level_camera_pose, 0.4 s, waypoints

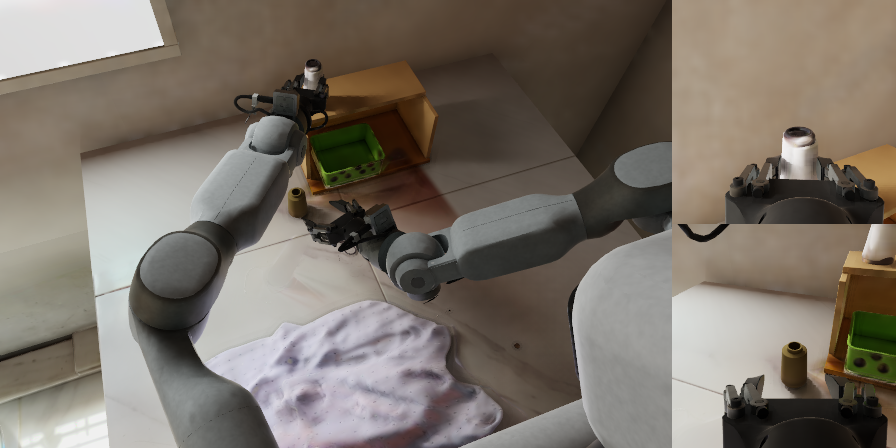R -35 871 611, -55 50 67, 77 0 64, 70. L -47 728 857, 17 25 95, 98 0 -18, 39. Camera 961, 0 83 56, 100 0 0
R491718403445550567577500564070 L488682464517525595598500482039

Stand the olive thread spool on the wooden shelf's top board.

L488682464518526595598500482070
